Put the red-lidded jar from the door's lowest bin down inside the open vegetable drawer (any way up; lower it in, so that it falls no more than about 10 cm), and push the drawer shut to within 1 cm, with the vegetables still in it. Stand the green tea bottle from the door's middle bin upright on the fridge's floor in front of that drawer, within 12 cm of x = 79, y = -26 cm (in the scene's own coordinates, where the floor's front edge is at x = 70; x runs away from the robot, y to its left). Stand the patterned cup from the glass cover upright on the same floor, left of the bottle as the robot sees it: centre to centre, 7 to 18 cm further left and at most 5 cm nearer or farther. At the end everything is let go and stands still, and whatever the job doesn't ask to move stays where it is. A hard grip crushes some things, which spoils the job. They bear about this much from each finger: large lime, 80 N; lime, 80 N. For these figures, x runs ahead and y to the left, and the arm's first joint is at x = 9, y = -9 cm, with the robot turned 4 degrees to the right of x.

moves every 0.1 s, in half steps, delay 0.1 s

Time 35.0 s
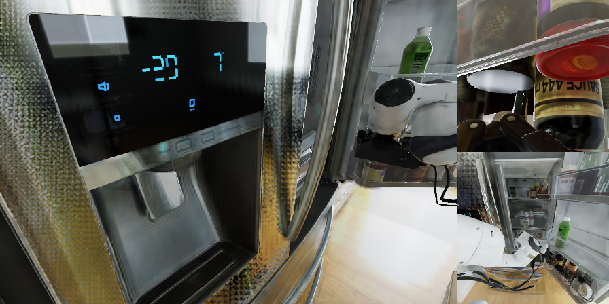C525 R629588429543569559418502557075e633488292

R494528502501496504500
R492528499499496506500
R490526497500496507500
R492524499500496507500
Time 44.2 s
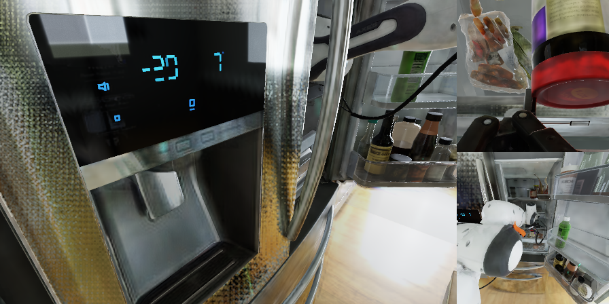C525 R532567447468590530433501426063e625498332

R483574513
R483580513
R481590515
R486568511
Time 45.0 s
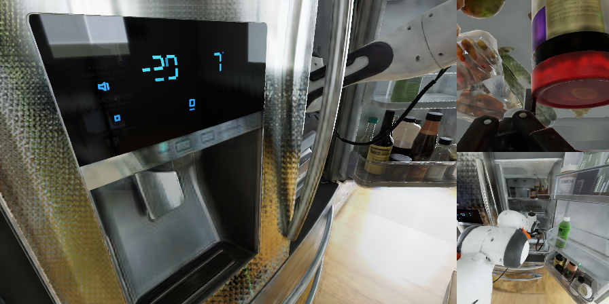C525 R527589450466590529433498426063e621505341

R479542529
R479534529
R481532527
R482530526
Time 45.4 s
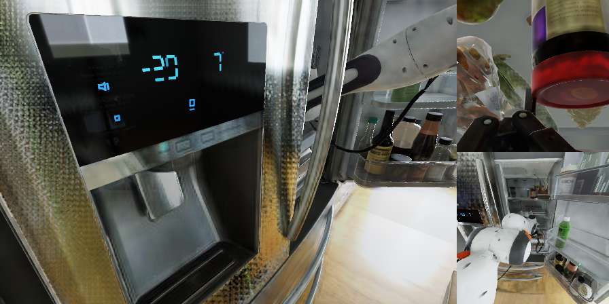C525 R524596452466590528434498425063e618509344

R484526525
R485522524
R487520523
R489518521
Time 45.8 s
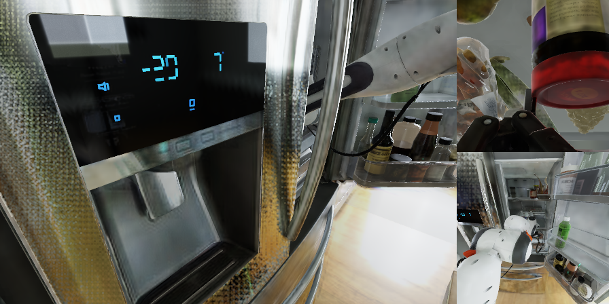C525 R523600454466590528434498425063e617511346

R487518520
R489516519
R492512516
R494508515
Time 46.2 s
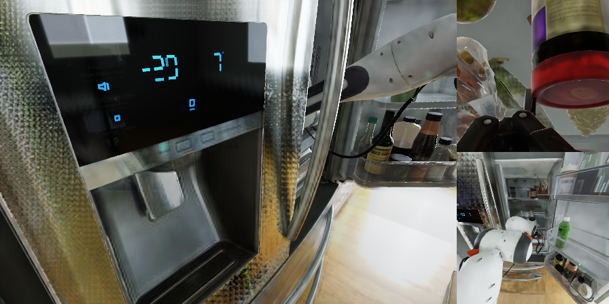C525 R522602454466590528434498425063e616513347

R495504514
R497502512
R497502512
R496502511
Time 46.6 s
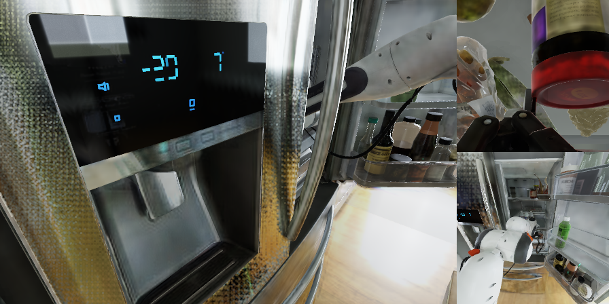C525 R521602455466589529434499425063e615513348

R496504508
R496504505
R498502504
hold
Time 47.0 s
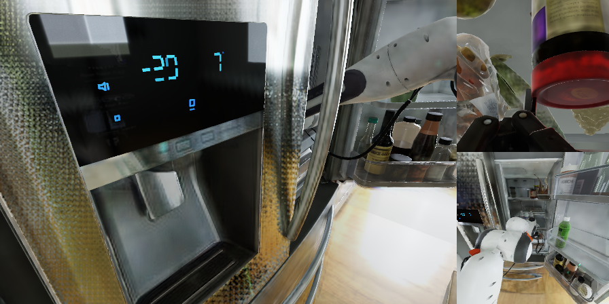C525 R521603456466589530433500426063e615514348

hold
hold
hold
hold
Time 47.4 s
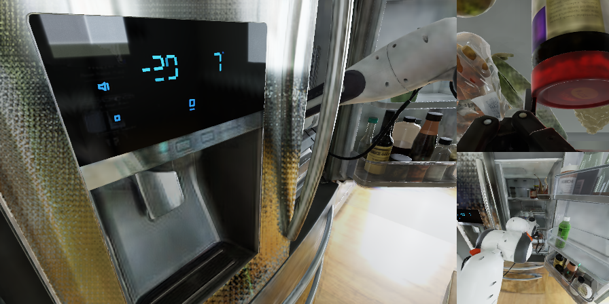C525 R521602456466589531433500426063e615514348

hold
R500500497499498498525
R500500497499498498525
R511476489499498498525
R523456477499498498519
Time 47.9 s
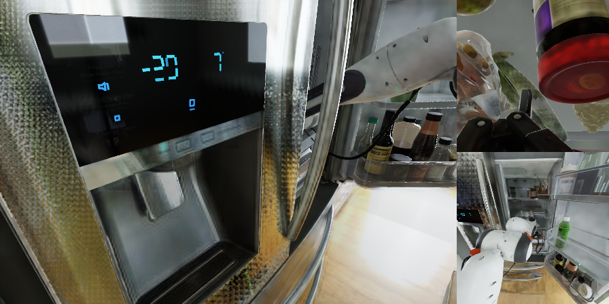C525 R520601457466588531433500426077e615513347

R543424457499498498510
R562398440
R583382424497498500500
R596378411498498504500
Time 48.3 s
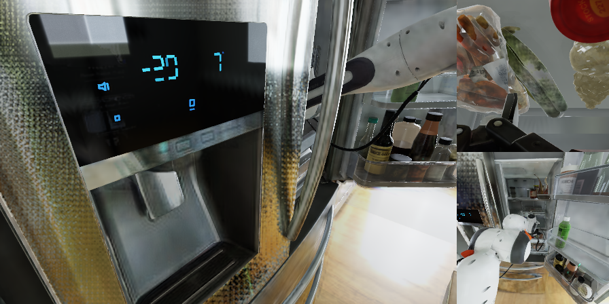C525 R523586456464587535432502427088e619507342

R612394397502496509500
R594442408
R601458402504496505500
R597488406504496505500
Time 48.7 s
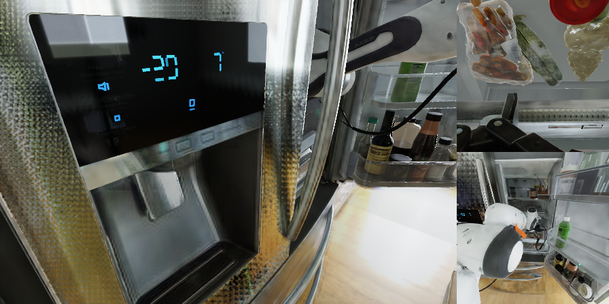C525 R535569448460584537432500427088e628496329

R600504403505496506500
R603514404506498505500
R586518419507498502500
R586524419506498501500
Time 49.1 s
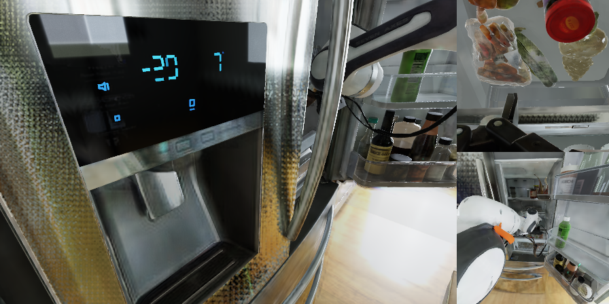C525 R545567439456581539433499426088e634491317

R588528420506498501500
R596532419505500504500
R586530432
R578548438506500501500
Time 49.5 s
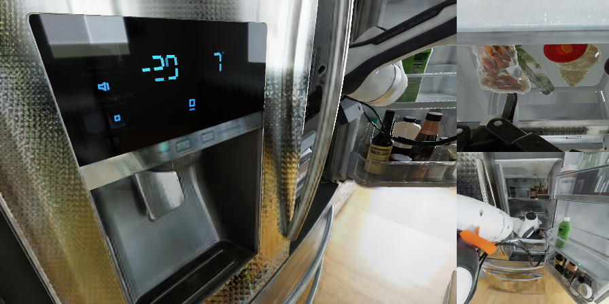C525 R554569431454579540433498426088e638488307

R566568442
R557578446506498501500
R541592458
R530600470
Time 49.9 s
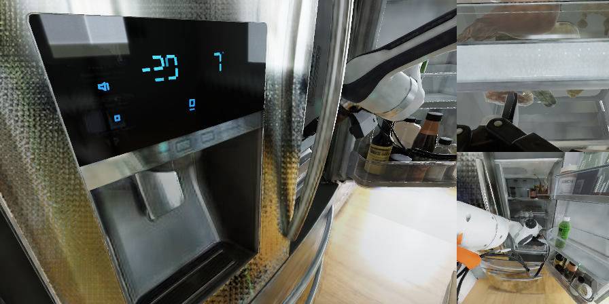C525 R560576426452578542433498426088e639487303

R521586481
R508574497
R499560508
R489544519
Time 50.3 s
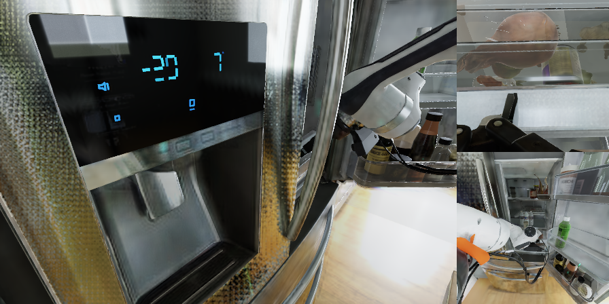C525 R561587424452577542433499426088e638488307

R482530526
R477520530
R476516534
R476516534
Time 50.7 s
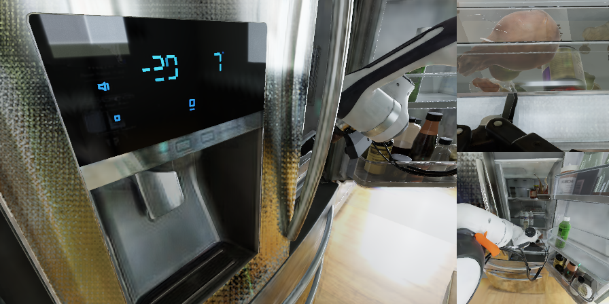C525 R558588426452577542433499426088e635489310

R476518534
R469518539
R461518545
R448518557
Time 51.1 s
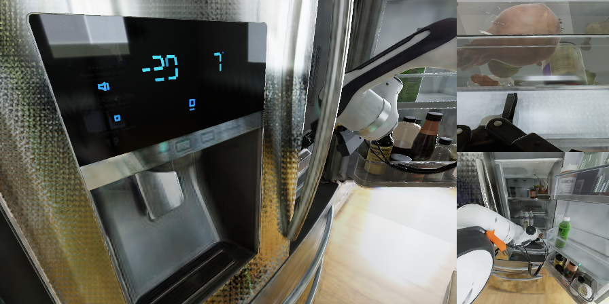C525 R553588431452577542434499425088e633491316

R439518565
R430518573
R424518578
R439518565
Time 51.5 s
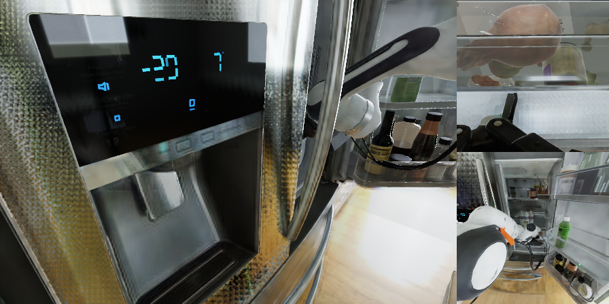C525 R544588439453577542433500426088e628494323

R438518567
R438518567
R450518556
R451518555
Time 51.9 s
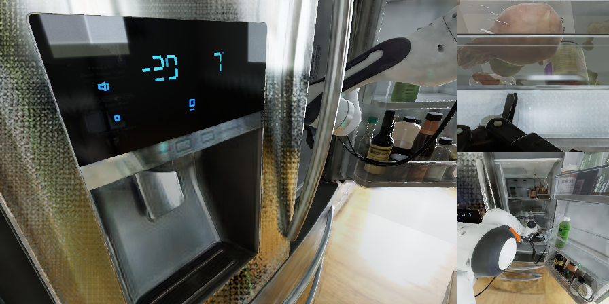C525 R535588447453577543433501425088e623498329

R453520551
R463520544
R466520541
R470520536
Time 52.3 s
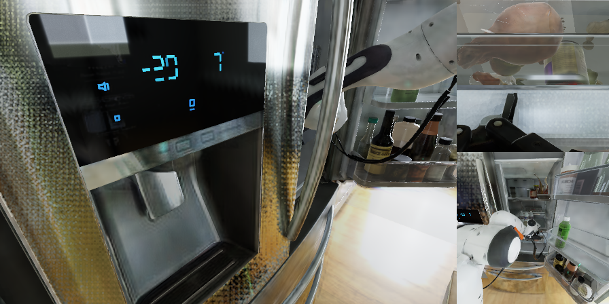C525 R529588452452576543433501425088e619502334

R474520532
R484520525
R486520521
R487520520
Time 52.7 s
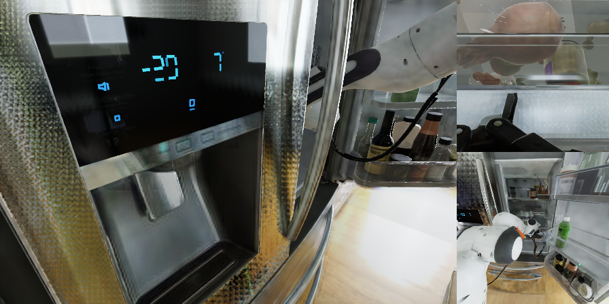C525 R526588456452576543433501425088e616504337

R489520519
R489520519
R489520519
R491520517
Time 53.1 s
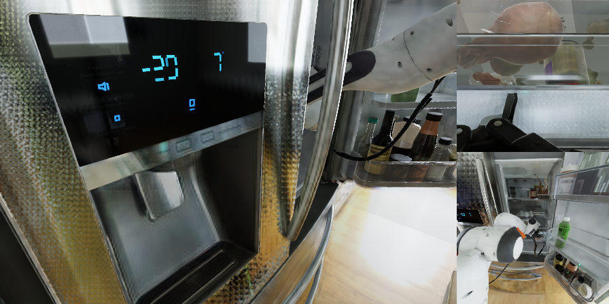C525 R524588457452576543433501425088e615506338

R494520515
R497520510
R500520507
R502520506
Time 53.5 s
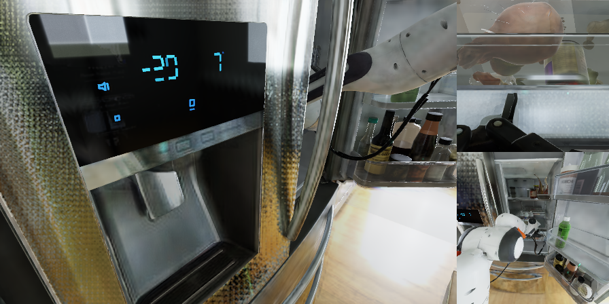C525 R523588458452576543433500425088e614507339

R502520506
R502520506
R502520506
R502520506
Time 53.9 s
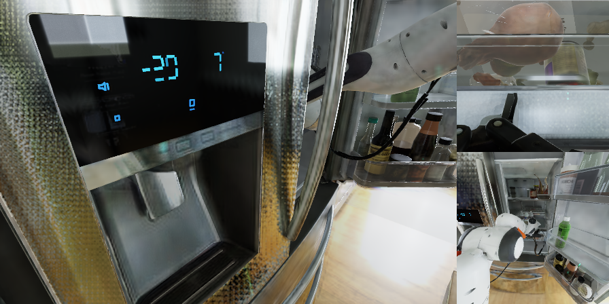C525 R523588459452577543433500426088e614507339

R499518506
R498516504
R498514504
R497512502
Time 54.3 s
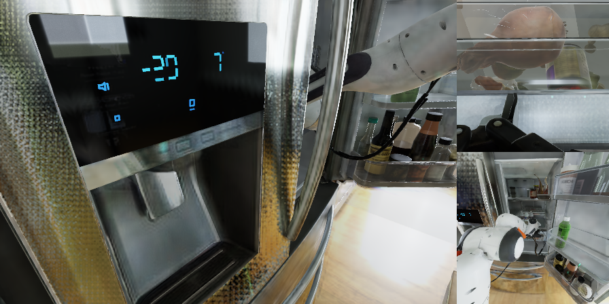C525 R524589459453577542433500426088e614507339

R495512504
R495510504
R495510504
R515498486
R534486469
R543454444500494500500
R550418421501490502500
R535380408502480503500
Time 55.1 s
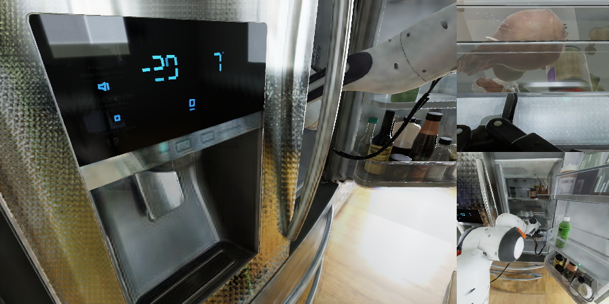C525 R525587458453577543433500425088e616505337

R517360397501472504500
R500354394501464504500
R491358399501462504500
R475370411501458504500
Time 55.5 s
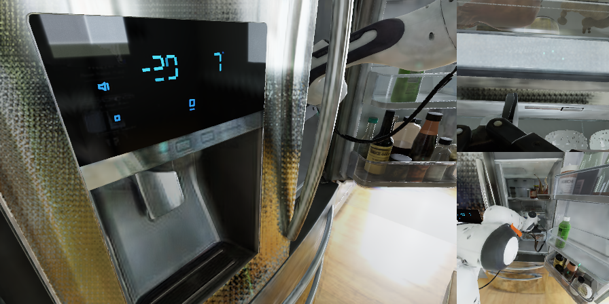C525 R523566448446575537444500417088e622498330

R460378425502454506500
R458412449503458508500
R464446470503466508500
R474474482502472506500
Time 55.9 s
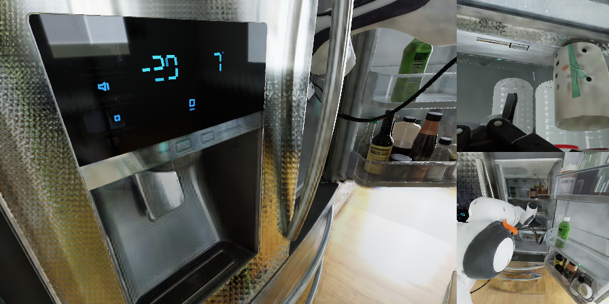C525 R516551440438573527460500408088e624496326

R477488490502478506500
R478492494502480506500
R480490493500482507500
R480486493499484506500
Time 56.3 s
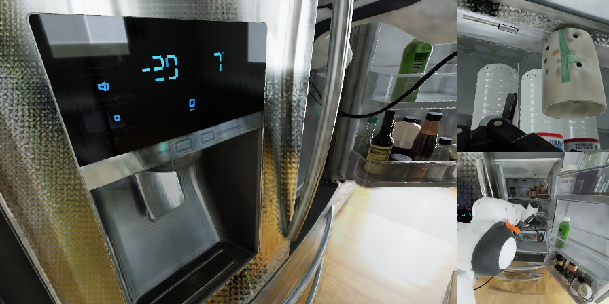C525 R513550441435572523467500406088e623497329

R481482492500484507500
R484482489502486506500
R490486487501488504500
R495488486501490504500
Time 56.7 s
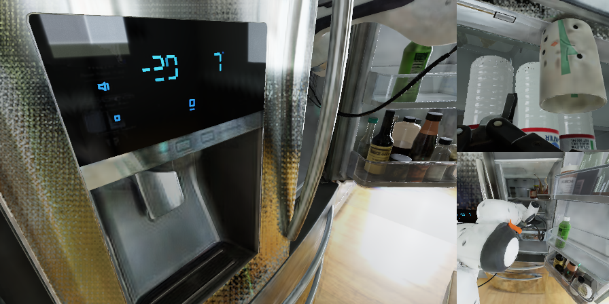C525 R511549441434572521471500404088e622499331

R499490486501492504500
R501490484501492504500
R501490484500494503500
R503490488500494503500
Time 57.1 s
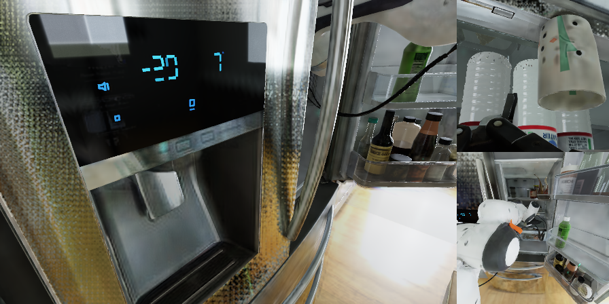C525 R510549441433571520472500404088e622499331

R504492489
R506494491
R506496491
R504498492
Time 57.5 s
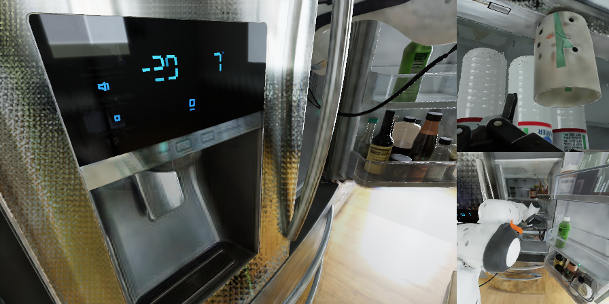C525 R510548441431570518474500403088e623499331

R505500494
R505502494
R505504496
R505506496
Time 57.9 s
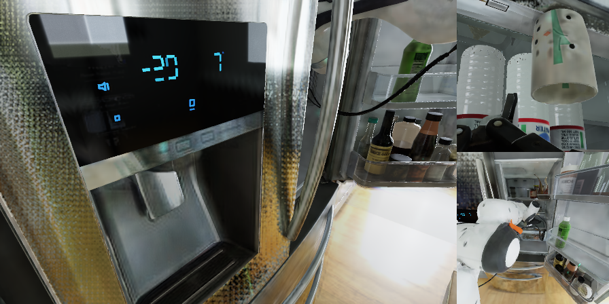C525 R510548440431570518475500403088e623498331

R504504499
hold
hold
hold
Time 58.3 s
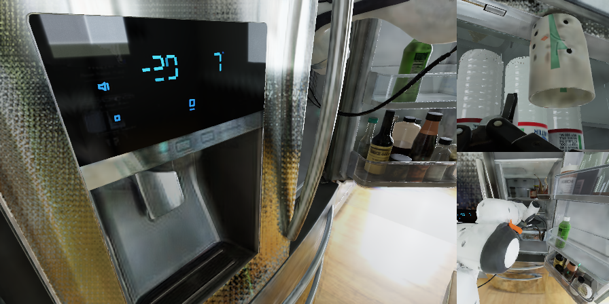C525 R511548439432571518475500403088e623498331

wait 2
R489504506
R479510509
R464520512
R449528516
R434544523
R423554531
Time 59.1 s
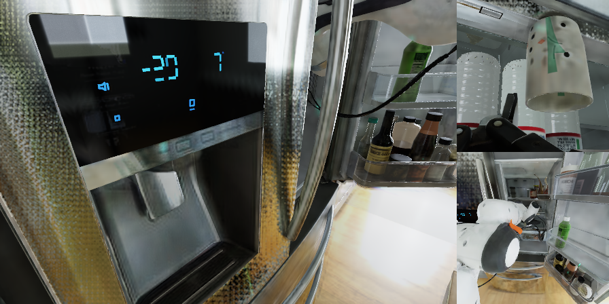C525 R508551439432571517475499403088e622499332

R420556536
R422556540
R431544538
R438534535
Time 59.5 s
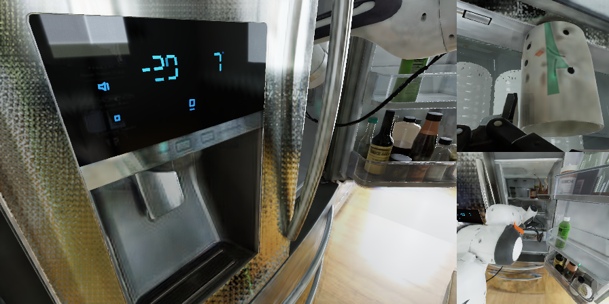C525 R501559440432571516476499403088e618503336

R450522530
R458514527
R465508524
R471504522
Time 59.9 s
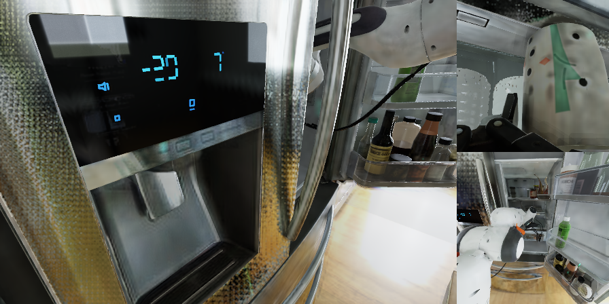C525 R497562442431571516476499403088e615506338

R475502519
R478502517
R479502516503504500460
R484500512501502502460
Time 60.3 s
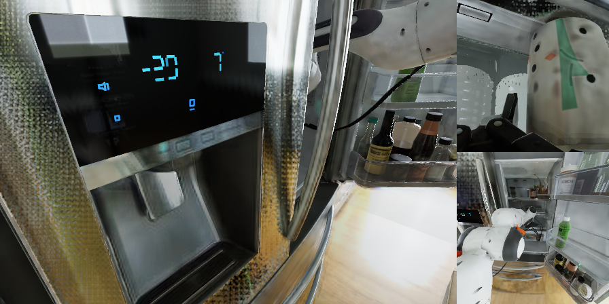C525 R496562443432571517475499403087e614507339

R489498509500502500460
R493496508500502500460
R497488502500500500460
R499478498500500500460
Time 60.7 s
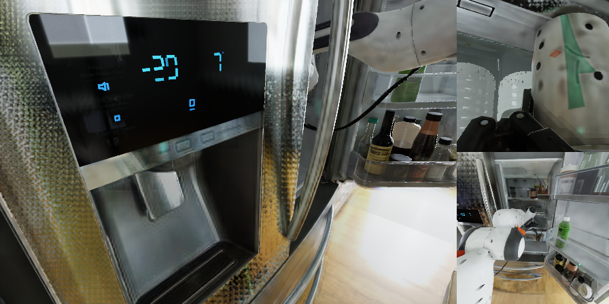C525 R494562444432571518474499403066e613509340

R508462494500500500460
R516450491500500500460
R517460487
R518472484
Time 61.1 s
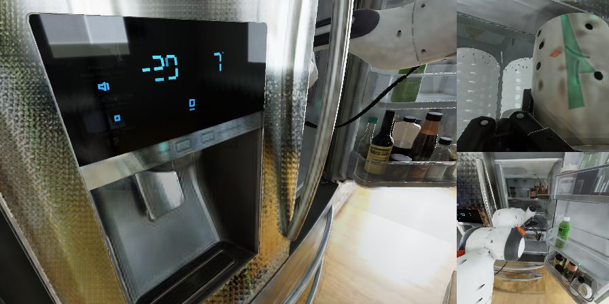C525 R494558445431570520473500404066e613509340

R519484483
R519492483496496495490
R518494484496496495490
R518494484496498495490
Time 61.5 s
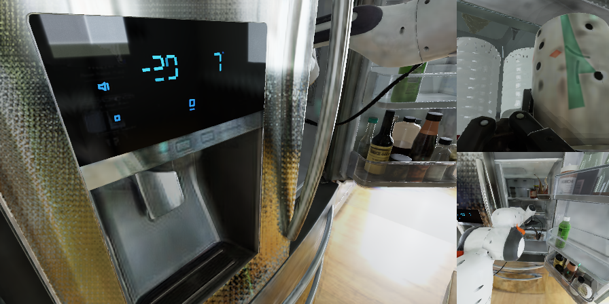C525 R494556445431569520473501404066e613508340

R517492487
R514494489
R511500491
R507506492
